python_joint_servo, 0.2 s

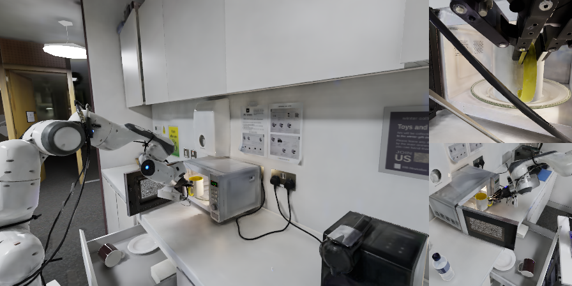R joints 3 11 -1 -113 125 174 -126, 714 -19 164, 85 11 -52, 12 -99 -1, 15. Camera -89 -780 556, 80 58 -15, 59 -81 -2
arm.servo_j([0.053, 0.186, -0.009, -1.968, 2.175, 3.045, -2.199])
arm.gripper.move(0.015)

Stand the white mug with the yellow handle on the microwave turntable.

arm.servo_j([0.050, 0.310, 0.013, -1.822, 2.070, 3.093, -2.081])
arm.gripper.move(0.000)
